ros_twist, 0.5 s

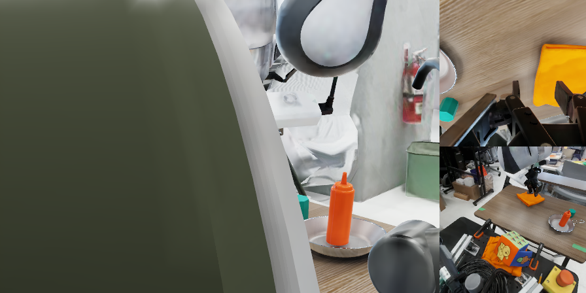R 628 46 122, 30 -16 -94, 41 91 -3, 44. Camera -3 577 370, 75 -63 -23, -64 -77 0

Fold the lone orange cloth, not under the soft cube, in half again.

twist: {linear: {x: 0.053, y: 0.003, z: -0.051}, angular: {x: 0.01, y: -0.03, z: -0.05}}
gripper: {position: 0.039}
